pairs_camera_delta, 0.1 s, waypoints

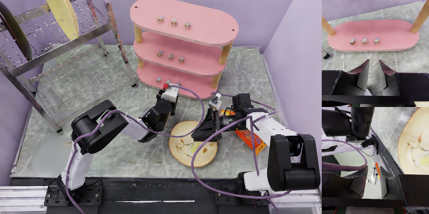R 126 104 875, -95 12 28, 30 48 83, 31. L 40 -40 1036, 31 -70 65, 94 31 -12, 26. Camera 947, 1 -51 -86

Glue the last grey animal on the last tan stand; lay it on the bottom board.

R: position x=+0 y=+1 z=+0 rotation rx=-0.6 ry=+0.3 rz=+0.1 grip=+1 | L: position x=+1 y=-5 z=-16 rotation rx=+1.6 ry=+2.7 rz=-1.3 grip=-1
